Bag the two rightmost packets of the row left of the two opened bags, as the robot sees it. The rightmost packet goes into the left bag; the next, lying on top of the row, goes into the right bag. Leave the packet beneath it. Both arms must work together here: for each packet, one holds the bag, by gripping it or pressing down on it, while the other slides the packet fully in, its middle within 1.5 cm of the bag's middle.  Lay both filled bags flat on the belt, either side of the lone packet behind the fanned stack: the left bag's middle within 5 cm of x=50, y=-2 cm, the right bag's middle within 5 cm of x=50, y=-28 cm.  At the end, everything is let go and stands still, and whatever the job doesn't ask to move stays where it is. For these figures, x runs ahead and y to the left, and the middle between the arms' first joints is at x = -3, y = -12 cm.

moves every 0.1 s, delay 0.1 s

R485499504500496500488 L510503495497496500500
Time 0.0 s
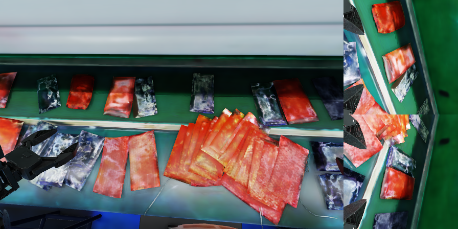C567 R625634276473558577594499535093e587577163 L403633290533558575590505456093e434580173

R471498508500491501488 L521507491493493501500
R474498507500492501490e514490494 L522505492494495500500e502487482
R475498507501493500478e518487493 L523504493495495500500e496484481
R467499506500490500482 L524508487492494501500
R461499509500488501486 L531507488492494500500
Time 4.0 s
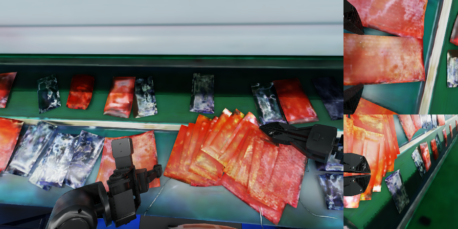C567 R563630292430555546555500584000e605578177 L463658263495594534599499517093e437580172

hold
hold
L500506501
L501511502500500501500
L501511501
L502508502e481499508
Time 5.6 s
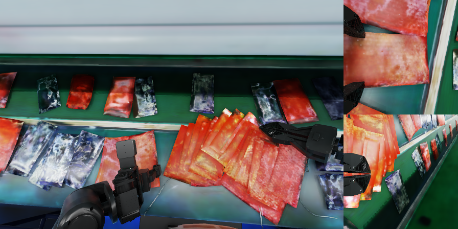C567 R563630292430555546555500584000e605578177 L463663264494594534599500517078e428580175

L498500499500507500490
L497500498500514500490
L494500497500518501490
L493499497500518501490
L494500498500511501490
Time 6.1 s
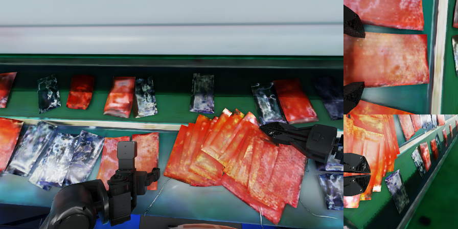C567 R563630292430555546555500584000e605578177 L463663263501594534600499498078e420578178

L496500500500503501490
hold
hold
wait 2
L500500500500500500515
L500500501500500500515
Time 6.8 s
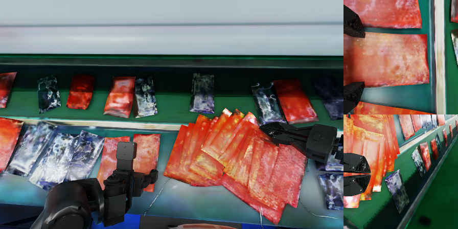C567 R563630292430555546555500584000e605578177 L462663262503594534600500492078e416576180

L500500501500500500513
L500499501500500500506
hold
hold
hold
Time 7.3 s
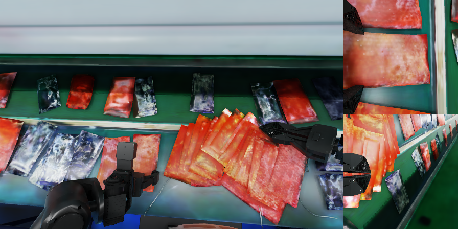C567 R563630292430555546555500584000e605578177 L462663262503594534600500491092e416576180

hold
L500490498
L500481495
L494475493
L489474492
L476480496
L465486499
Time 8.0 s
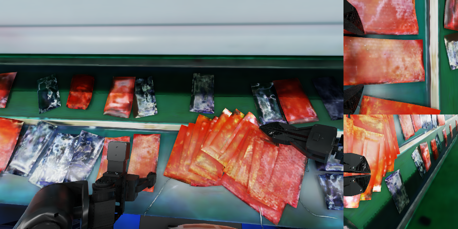C567 R563630292430555546555500584000e605578177 L459653260504594534600499492092e414572177

L460489501501500502500
L460494500502500502500
L460499498503501501500
L459502496
L473502495
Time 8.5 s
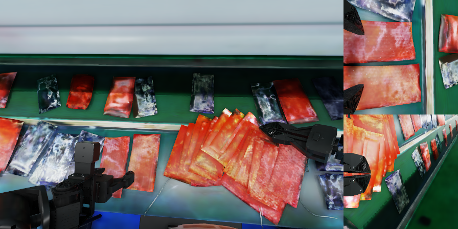C567 R563630292430555546555500584000e605578177 L442650261504593538600499491092e405559172

L473502496501500501500
L468502497502501500500
L458504495502500502500
L473502496e499487493
L475503495500500501500
